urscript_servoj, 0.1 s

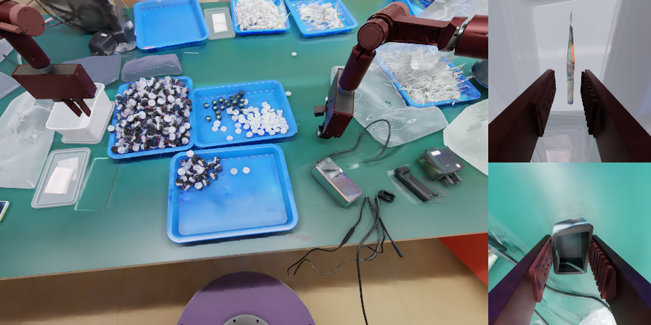R joints 24 72 -23 -67 105 74 -29, 620 -243 49, 0 0 -100, 96 -27 0, 30. L joints -10 52 -7 -59 -83 90 -22, 693 514 56, 0 1 -100, 2 -100 -1, 22. Base. Head 0 60. Camera 185 0 610, 50 0 -87, 0 -100 -1
servoj([0.4191, 1.2563, -0.4000, -1.1639, 1.8313, 1.2848, -0.5139]) # right
rq_move(173) # right
servoj([-0.1751, 0.9162, -0.1242, -1.0309, -1.4534, 1.5679, -0.3874]) # left
rq_move(195) # left
set_base([0.000, 0.000, 0.0000])
set_head([0.0003, 1.0475])

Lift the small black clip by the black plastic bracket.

servoj([0.4766, 1.2453, -0.3653, -1.1693, 1.8912, 1.3464, -0.4660]) # right
rq_move(189) # right
servoj([-0.2409, 0.9147, -0.1389, -1.0372, -1.4706, 1.6416, -0.3883]) # left
rq_move(200) # left
set_base([0.000, 0.000, -0.0005])
